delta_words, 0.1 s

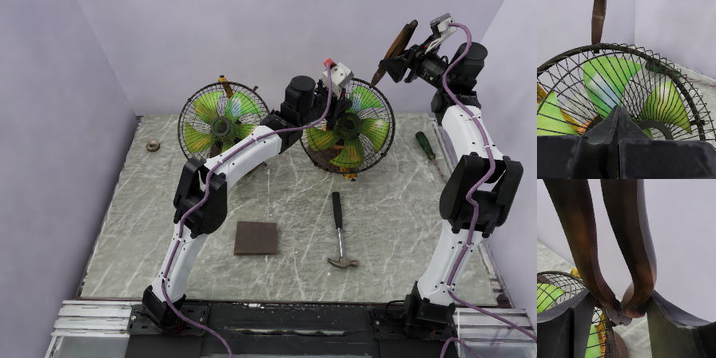R 312 516 746, -62 -8 78, 78 2 62, 46. L 199 588 657, 84 6 54, 54 2 -84, 0. Camera 872, -2 82 57, 100 3 0

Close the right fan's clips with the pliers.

R left 2 down 6 tipnear 1 close 46 L down 30 near 2 tipnear 4 tipleft 4
